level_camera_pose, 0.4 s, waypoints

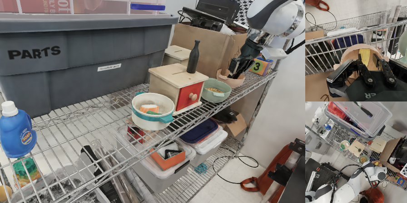R 378 305 765, -20 97 12, -83 -10 -55, 38. Camera 353, 5 51 86, 100 -10 0
R595576441480597512417490445038

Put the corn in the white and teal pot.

R593581445481597515417492445038
